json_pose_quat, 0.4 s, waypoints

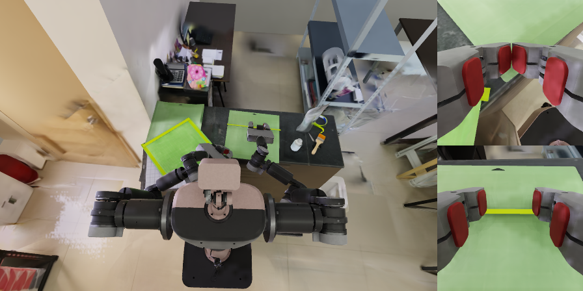R 680 -243 23, 79 -8 -60, -12 -99 -2, 74. L 476 -56 16, 48 -49 -73, -73 -68 -2, 11. Camera -191 1 1250, 50 1 -87, 2 -100 1
{"right": {"position": [0.680, -0.243, 0.023], "rotation": [0.018, 0.893, -0.059, 0.445], "gripper": 0.074}, "left": {"position": [0.476, -0.056, 0.016], "rotation": [0.136, 0.852, -0.375, 0.338], "gripper": 0.011}}

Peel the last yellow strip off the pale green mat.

{"right": {"position": [0.656, -0.241, 0.022], "rotation": [0.018, 0.899, -0.061, 0.434]}, "left": {"position": [0.474, -0.055, 0.014], "rotation": [0.132, 0.856, -0.373, 0.332], "gripper": 0.010}}
